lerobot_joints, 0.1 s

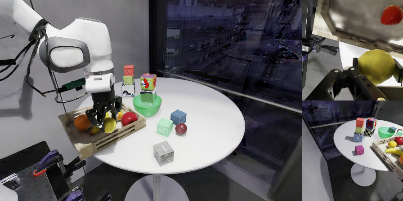R joints -33 -17 28 -158 12 141 63, 380 -49 106, -1 -1 -100, 98 21 -1, 55. Camera 178 -490 459, 60 64 -48, 72 -69 -1
{"j1.pos": -32.8, "j2.pos": -17.1, "j3.pos": 27.6, "j4.pos": -157.5, "j5.pos": 12.1, "j6.pos": 141.4, "j7.pos": 63.0, "grip.pos": 63}

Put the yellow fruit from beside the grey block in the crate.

{"j1.pos": -30.8, "j2.pos": -22.4, "j3.pos": 30.9, "j4.pos": -160.6, "j5.pos": 17.9, "j6.pos": 139.7, "j7.pos": 76.2, "grip.pos": 17}
